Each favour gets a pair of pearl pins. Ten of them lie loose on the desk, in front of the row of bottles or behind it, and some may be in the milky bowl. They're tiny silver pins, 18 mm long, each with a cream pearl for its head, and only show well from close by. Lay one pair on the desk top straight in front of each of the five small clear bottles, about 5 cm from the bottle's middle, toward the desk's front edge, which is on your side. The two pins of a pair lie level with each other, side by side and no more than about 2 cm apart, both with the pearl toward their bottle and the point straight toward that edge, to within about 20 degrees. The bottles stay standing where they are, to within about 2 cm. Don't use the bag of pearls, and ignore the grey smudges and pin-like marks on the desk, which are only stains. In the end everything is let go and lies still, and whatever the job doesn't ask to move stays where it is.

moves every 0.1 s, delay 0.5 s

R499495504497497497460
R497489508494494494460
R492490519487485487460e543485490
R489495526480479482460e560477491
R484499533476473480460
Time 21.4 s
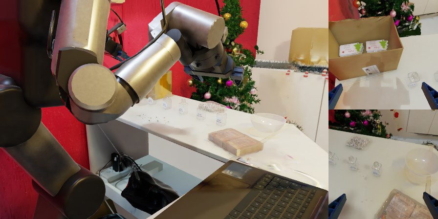C518 R539548463535559572590501456095e470533377 L461550570564558551562500422101e377545500

R482498537476469479474
R481496538477467479490e580459531
R481496537477466481500e577451541
R481498533476465482500
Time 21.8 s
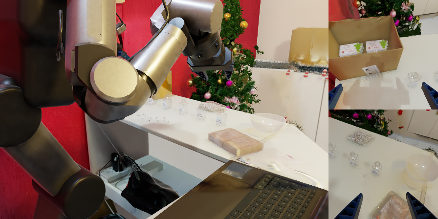C518 R536546470532569565595477478034e487527378 L461550570564558551562500422101e377545500

R480496533478464483500
R478495533479463485500e541443559
R480495531480462486500e529444561
R479494531481461488500
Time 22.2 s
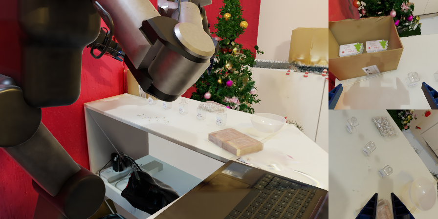C518 R529546483525580554586456527017e511515387 L461550570564558551562500422101e377545500

R477495529482462490500
R473496529483461493500
R473497527483460494500
R472497526485460496500
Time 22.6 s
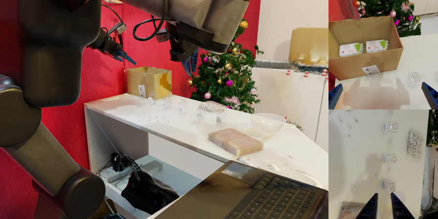C518 R520547495517591538547459578017e528497410 L461550570564558551562500422101e377545500

R471497524485460498500
R472498521487463500500e480475544
R475498518489466501500
R484498512492476501500
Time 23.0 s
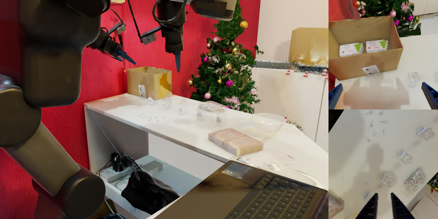C518 R509546506509597520490481598017e529483432 L461550570564558551562500422101e377545500

R489499508495486501500e488486517
R496500504498494500500e494489508
R501499502
hold
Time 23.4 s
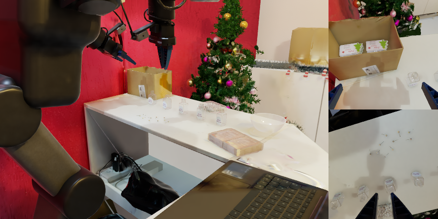C518 R497546514502600504438498579017e523475449 L461550570564558551562500422101e377545500

hold
hold
R493506499500499500500
R486512499501498499500
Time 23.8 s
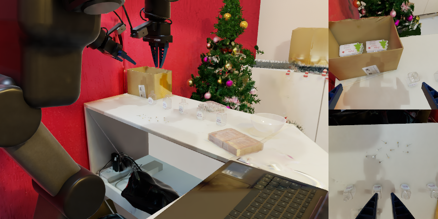C518 R494545516500600500429500570017e519472456 L461550570564558551562500422101e377545500

R471528498502496498500
R461540497504495497500e489504514
R465548494504493497500e489506514
R479548495504492495500
R490550496504494495500
R494552495503494496500
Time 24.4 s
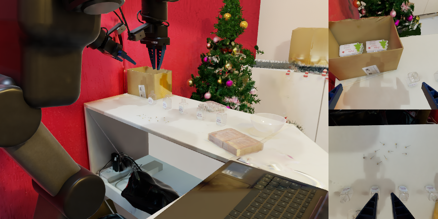C518 R489550517503600503428500569017e518473457 L461550570564558551562500422101e377545500

R498550495502495497500
R498548496501497498500
R499535496
R499524496
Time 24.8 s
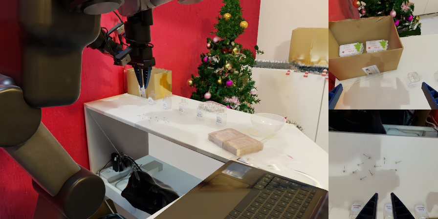C518 R479572517508599512421499562017e514480461 L461550570564558551562500422101e377545500

R499511499
R499505499
hold
hold
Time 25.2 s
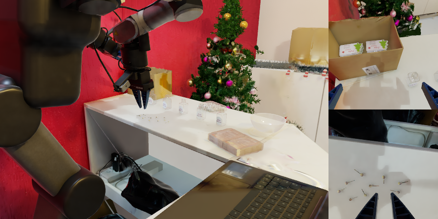C518 R479587516511598514419500558017e512487462 L461550570564558551562500422101e377545500

hold
hold
hold
hold
